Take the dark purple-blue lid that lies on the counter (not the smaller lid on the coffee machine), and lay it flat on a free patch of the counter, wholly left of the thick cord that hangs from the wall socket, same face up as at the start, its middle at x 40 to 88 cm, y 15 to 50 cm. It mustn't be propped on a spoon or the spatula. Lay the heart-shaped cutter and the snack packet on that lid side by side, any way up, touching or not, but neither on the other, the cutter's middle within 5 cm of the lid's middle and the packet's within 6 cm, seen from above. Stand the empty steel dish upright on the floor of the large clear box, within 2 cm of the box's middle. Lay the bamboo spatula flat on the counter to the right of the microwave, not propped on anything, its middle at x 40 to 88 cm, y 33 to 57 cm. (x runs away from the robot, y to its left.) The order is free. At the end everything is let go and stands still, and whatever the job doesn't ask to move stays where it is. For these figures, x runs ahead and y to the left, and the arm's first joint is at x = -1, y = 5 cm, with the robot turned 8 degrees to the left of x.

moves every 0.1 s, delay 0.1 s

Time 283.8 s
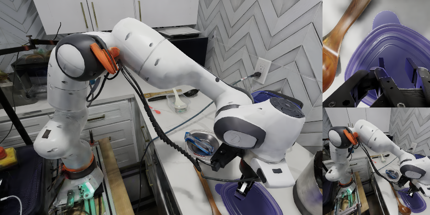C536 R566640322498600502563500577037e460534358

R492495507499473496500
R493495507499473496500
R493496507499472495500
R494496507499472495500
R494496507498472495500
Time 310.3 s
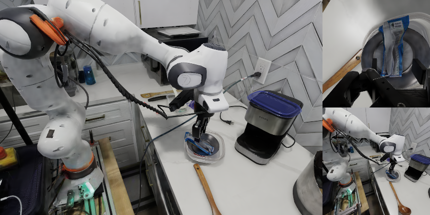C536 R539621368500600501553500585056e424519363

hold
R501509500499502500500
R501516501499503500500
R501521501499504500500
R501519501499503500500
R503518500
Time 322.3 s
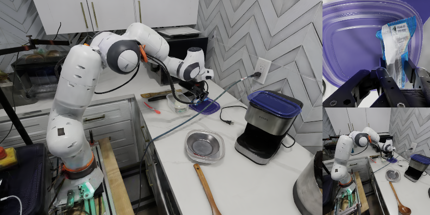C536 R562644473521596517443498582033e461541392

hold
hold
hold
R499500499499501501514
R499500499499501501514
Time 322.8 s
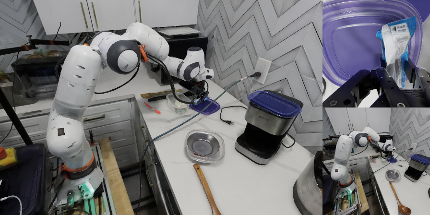C536 R562643473522596517443498582033e461541392

R499500499499501501514
R499501499499500501507
R499501498
R499501499
hold
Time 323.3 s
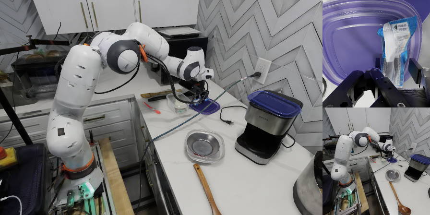C536 R562643473521596516444498583046e461541392

hold
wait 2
R498492499
R496484497
R492476490501501501500
R488470484502502502500
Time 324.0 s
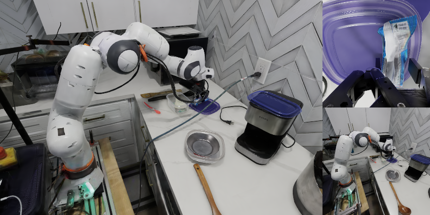C536 R562642473521596516444499583046e460541391

R482466473504504505500
R476466463505506507500
R472468456506506508500
R468470453507505508500
R467473453507505507494
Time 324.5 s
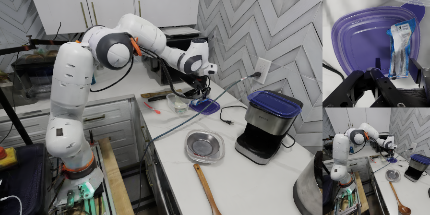C536 R561631464517597518451492587046e456535386

R466475452507505507494
R466477452506505506493
R467478452506505506500
R468479452507505505500
R470481451507505505500
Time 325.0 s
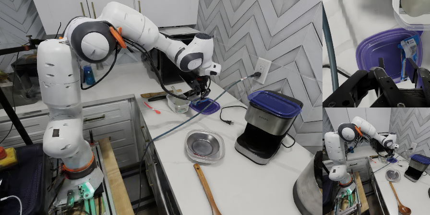C536 R554623449510597524459482590038e446527378

R473483449507505505500
R474484448507505504500
R477486448507505504495
R478488448507505504495
R479490448507505504493
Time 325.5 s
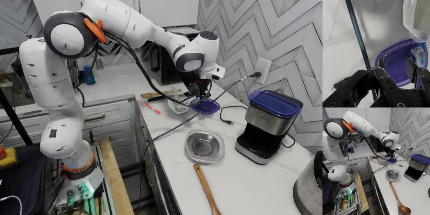C536 R550617431506595530468473591035e437523372

R481491449507505503500
R482492450508504503500
R483493451508504503500
R484494451508504502500
R485495451508504502500
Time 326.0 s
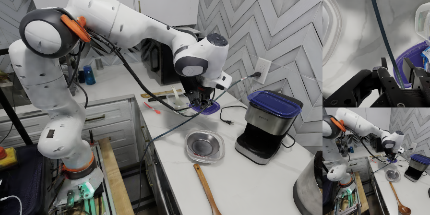C536 R547614412502593536476465591030e431521368

R486496452508504502494
R486497453509504502494
R488498453509504502494
R488499454509504502500
R489500454509504501500
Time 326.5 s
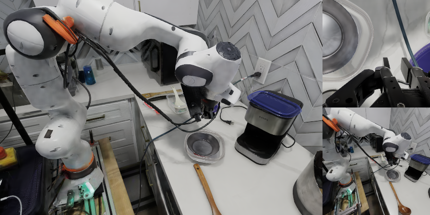C536 R546613393500590543484458589023e430520364

R491501455509505501500
R492503456509505501500
R493506456509504501500
R495510457509504501500
R497512457510504501500
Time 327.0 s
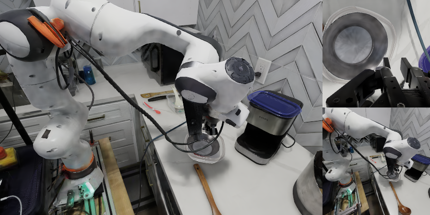C536 R543613374499587550491450586023e430520361

R499514457510504501500
R502514458510504501500
R504510471507503500500
R505510475507502499500
R505508479506502499500
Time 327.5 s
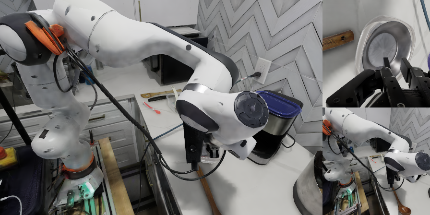C536 R541619357499582557498443582023e436522357

R504508480506502499500
R504506481506502499500
R504505483505502498500
R505504486505502498500
R504503489505502498500
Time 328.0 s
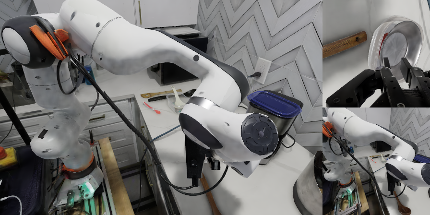C536 R542622351499580560500440580023e440523355

R504503490505501498500
R504503490504501498500
R504503490504501498500
R504502491504501498500
R504501493504501498500
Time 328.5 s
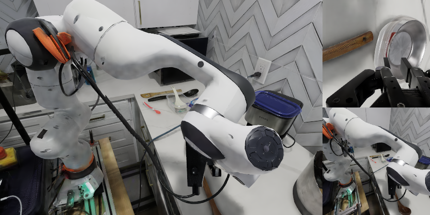C536 R542623347498579562502438579023e442524354

R504500496503501497500
R504500498503501497500
R503499499503501497500
R503499499503501497500
R503499499503501497500
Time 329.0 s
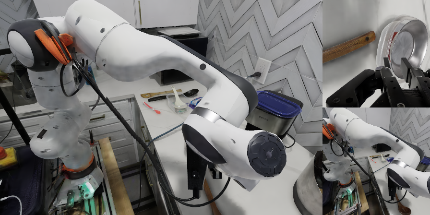C536 R542624346499578563502437578023e443525354

R502499499502501498500
hold
hold
hold
R499501502
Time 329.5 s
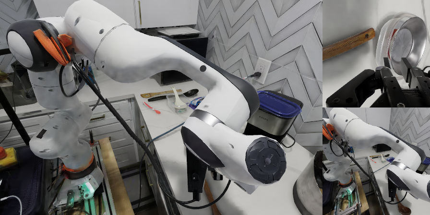C536 R543623346501577564502436577023e443525353

hold
hold
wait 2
R499507506
R499512511
R500515514
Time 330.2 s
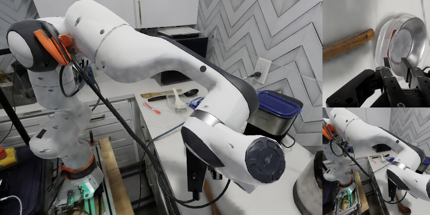C536 R542624347500576565502435576023e443525353

R502514511
R504513508
R504512506498501498500
R505511506498501498500
R505511506498501498500
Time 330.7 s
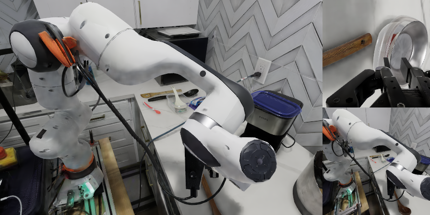C536 R541628351499575566502434575023e444525354

R505511506498501498500
R505512506498501498500
R504511506498501498500
R504508504498501498500
R504506502497501498500
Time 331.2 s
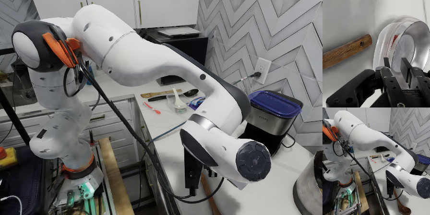C536 R541630353499575566502434575023e445525354

R505504500497501498500
R505503499498501498500
R504503499498501498500
R504503499498501498500
R503503500
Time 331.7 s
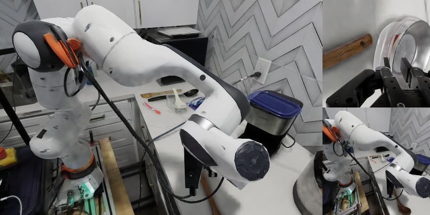C536 R542631353500576565502435576023e445525354

R502501501
hold
hold
R499499499
R499499499
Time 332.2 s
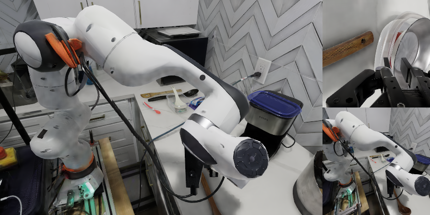C536 R543632354501576564501436576023e445525355

hold
hold
R499498501
R499498501
hold
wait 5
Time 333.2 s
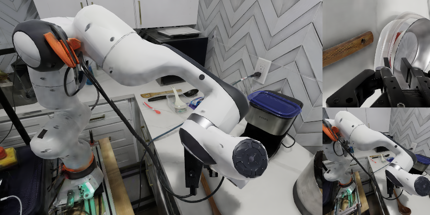C536 R543632354501576565501435576023e444525355

hold
R500500500500500500478
R500500500500500500478
R500500500500500500481
R500500500500500500491
hold
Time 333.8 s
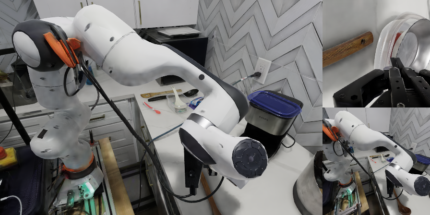C536 R543632354501576565501435576003e444525355

hold
R500489500
R500478500
R501472498500501500498
R501469497500503501498
R499476498500502502498
R498485498500501503498
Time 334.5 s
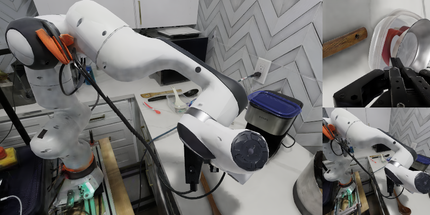C536 R544626353504576564501436576002e441524355

R497492499500500504498
R497497499500500504498
R497498499500500504498
R497498499500499504498
R498498498500499503498
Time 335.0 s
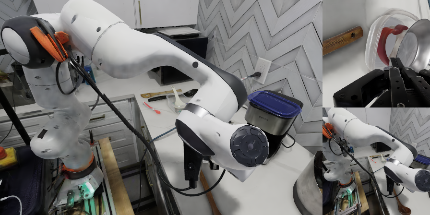C536 R543623353505576565502435576002e439523355

R500498498
R502499498
R502500498
R502502499
R502503499
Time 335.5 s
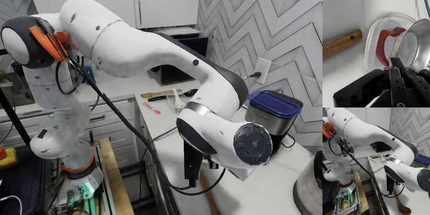C536 R543622353503576564503435576002e440523355

R502503499
R501502499
hold
hold
hold
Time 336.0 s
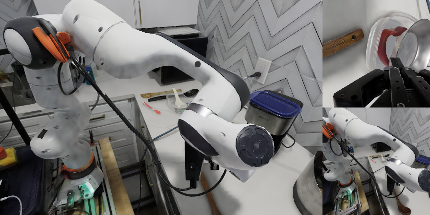C536 R543623353502576564503436576002e440524355

hold
R501497498500503500498
R503496497500505500498
R506495494500509500498
R508494493500512499498
R512494490500517498498
R515494489500521498498
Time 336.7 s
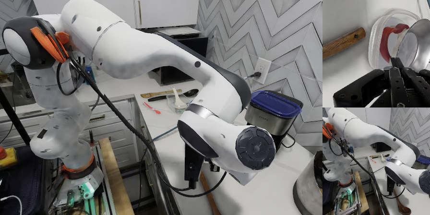C536 R544622350505577564509436576002e440523355

R515496488500524497498
R513497488500525497498
R511498489500525497498
R509499489501525498498
R509500488501525498498
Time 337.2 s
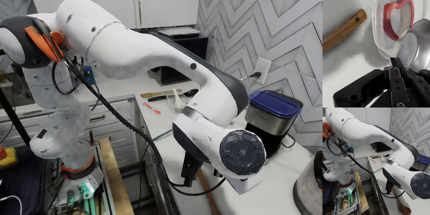C536 R551622344522577560527436572002e438523355

R509501488501525498498
R508502487500525498498
R508503488500525498498
R508505489500525498498
R508506491500525498498
